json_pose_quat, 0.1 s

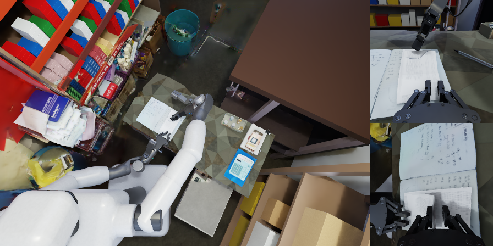R 477 -287 49, -7 65 -76, 73 -48 -48, 18. L 382 -257 24, 77 -62 -16, -63 -78 2, 12. Camera 143 -358 1225, 24 0 -97, -1 -100 0
{"right": {"position": [0.477, -0.287, 0.049], "rotation": [0.328, -0.854, -0.388, -0.109], "gripper": 0.018}, "left": {"position": [0.382, -0.257, 0.024], "rotation": [0.223, 0.719, -0.249, 0.609], "gripper": 0.012}}

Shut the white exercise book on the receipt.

{"right": {"position": [0.494, -0.292, 0.059], "rotation": [0.284, -0.857, -0.402, -0.155], "gripper": 0.023}, "left": {"position": [0.379, -0.246, 0.002], "rotation": [0.209, 0.732, -0.255, 0.596]}}
